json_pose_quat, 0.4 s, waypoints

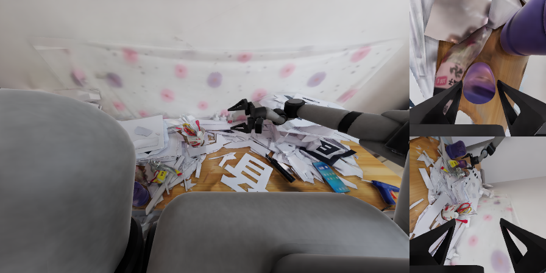R 471 -62 281, 4 96 -27, 17 26 95, 89. L 297 454 44, 3 -26 -96, -99 -15 1, 69. Base. Camera 62 58 588, 70 0 -71, 0 -100 1
{"right": {"position": [0.471, -0.062, 0.281], "rotation": [0.036, -0.078, -0.793, -0.603], "gripper": 0.089}, "left": {"position": [0.297, 0.454, 0.044], "rotation": [0.091, 0.752, -0.645, 0.099], "gripper": 0.069}, "base": [0.000, 0.000, 0.000]}

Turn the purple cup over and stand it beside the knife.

{"right": {"rotation": [0.036, -0.078, -0.793, -0.604], "gripper": 0.090}, "left": {"position": [0.299, 0.454, 0.044], "rotation": [0.091, 0.751, -0.646, 0.103], "gripper": 0.048}, "base": [0.000, 0.000, -0.001]}
